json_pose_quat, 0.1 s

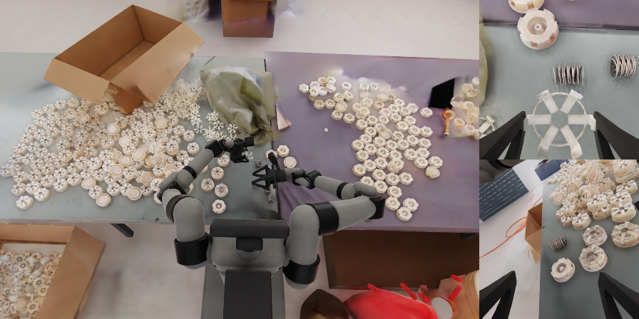R 365 -33 175, -4 98 -20, 85 -7 -52, 74. L 539 5 85, 10 -62 -78, -99 -12 -3, 59. Camera -188 19 1233, 52 1 -85, 3 -100 0
{"right": {"position": [0.365, -0.033, 0.175], "rotation": [0.559, -0.670, -0.388, -0.294], "gripper": 0.074}, "left": {"position": [0.539, 0.005, 0.085], "rotation": [0.210, 0.702, -0.630, 0.258], "gripper": 0.059}}

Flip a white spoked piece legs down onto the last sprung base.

{"right": {"position": [0.378, -0.035, 0.177], "rotation": [0.611, -0.651, -0.331, -0.305]}, "left": {"position": [0.524, 0.014, 0.103], "rotation": [0.250, 0.683, -0.609, 0.317], "gripper": 0.054}}
